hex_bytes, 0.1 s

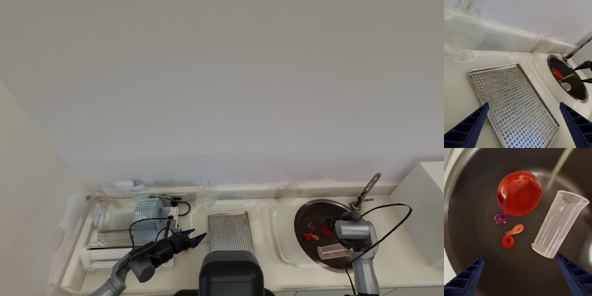R 504 1125 488, 15 90 41, 56 26 -79, 93. L -141 1019 456, 72 31 62, 66 -59 -47, 94. Camera 1191, -2 72 69, 100 3 0

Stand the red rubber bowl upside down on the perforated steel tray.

8098268297E47EE8471917FE82D83F7D280D8021A5
